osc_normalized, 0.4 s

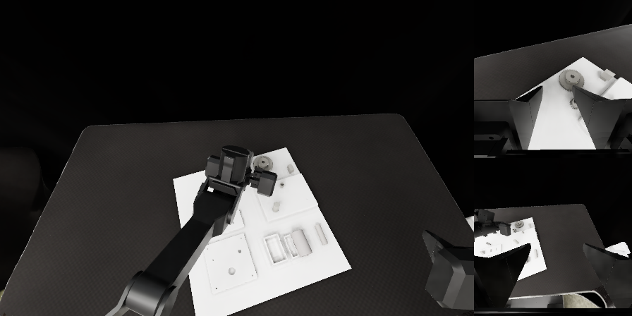R 351 -253 282, 76 0 -65, -2 -100 -2, 86. L 597 48 60, 76 -24 -60, -31 -95 0, 48. Camera 273 48 605, 55 5 -84, 3 -100 -3

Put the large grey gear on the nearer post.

[0.000, 0.000, 0.000, 0.000, 0.000, 0.000, -1.00, 0.156, -0.212, -0.057, 0.020, 0.035, -0.068, -0.12]
